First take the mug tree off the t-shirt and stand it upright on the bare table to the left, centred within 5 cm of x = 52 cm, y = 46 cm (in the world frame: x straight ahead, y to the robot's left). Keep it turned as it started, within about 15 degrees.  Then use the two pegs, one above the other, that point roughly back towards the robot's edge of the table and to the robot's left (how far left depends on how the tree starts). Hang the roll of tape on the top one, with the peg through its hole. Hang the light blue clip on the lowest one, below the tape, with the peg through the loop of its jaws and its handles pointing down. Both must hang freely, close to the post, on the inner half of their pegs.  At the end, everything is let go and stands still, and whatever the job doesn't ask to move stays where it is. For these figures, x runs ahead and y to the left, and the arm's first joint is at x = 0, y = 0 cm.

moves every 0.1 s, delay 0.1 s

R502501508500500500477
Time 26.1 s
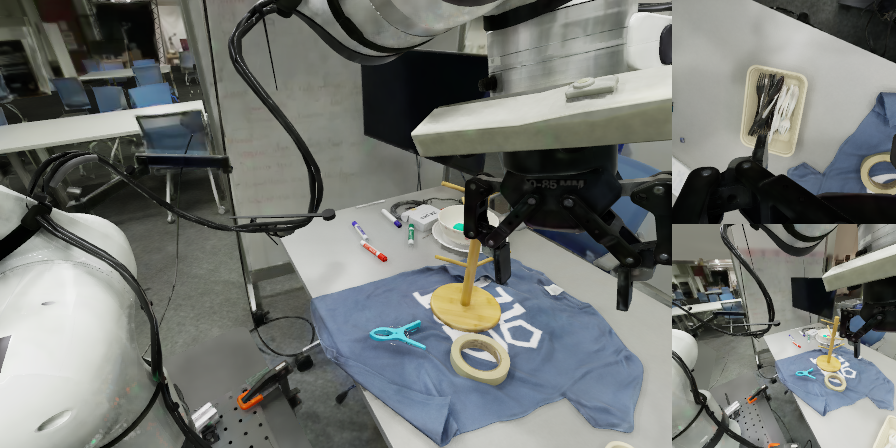C530 R546556309515597480432524569088e420473294

R504501516501501501477
R508502530502501501480
R512503542503502502490
R514502544503503502500
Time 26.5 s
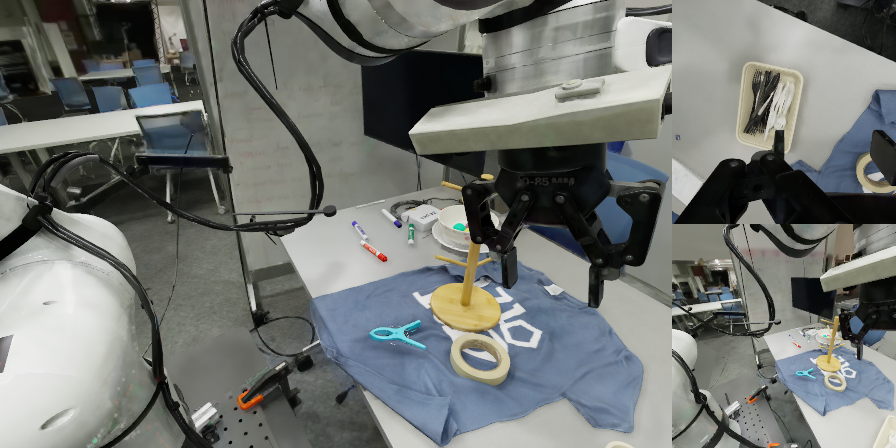C530 R546557312514597480431524569065e421473295

R517501546503503502500
R518501547503504502500
R519501549503504502500
R516501539502503502500
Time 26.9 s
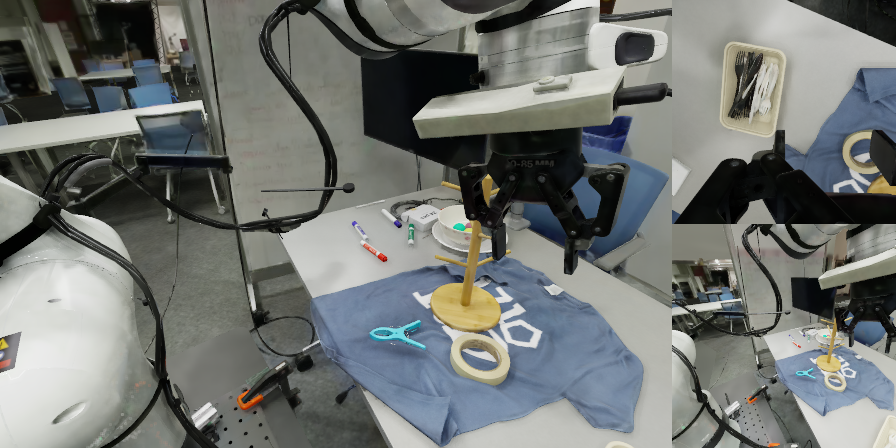C530 R549558326513598483432521570065e428471298

R516501540502503502500
R516501541503504502500
R517500547503504503500
R514500538503504502500
